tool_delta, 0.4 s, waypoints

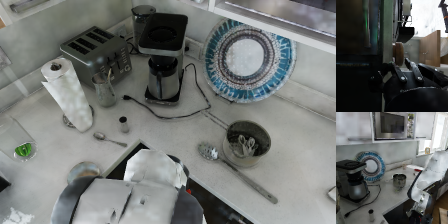R -258 797 303, -95 0 30, 0 -100 0, 40. Camera 823, 0 78 63, 100 0 0

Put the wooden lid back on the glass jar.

R500500500500500500496
